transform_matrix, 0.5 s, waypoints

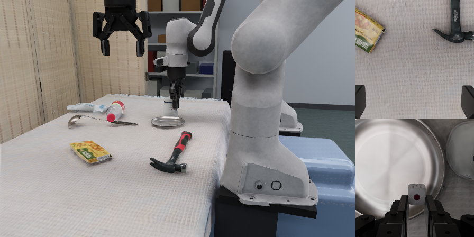R 340 -197 79, 1 0 -100, 5 -100 0, 15. L 329 253 314, 0 0 -100, -100 -1 0, 85. Camera -33 922 372, 30 -91 -29, -95 -31 0
right matrix: 0.998 0.053 0.015 0.340 0.053 -0.999 -0.004 -0.197 0.015 0.004 -1.000 0.079; gripper: 0.015
left matrix: 0.010 -1.000 -0.005 0.329 -1.000 -0.010 0.000 0.253 0.000 0.005 -1.000 0.314; gripper: 0.085

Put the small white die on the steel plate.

right matrix: 0.995 0.103 -0.004 0.357 0.103 -0.995 0.000 -0.167 -0.004 -0.001 -1.000 0.069; gripper: 0.000
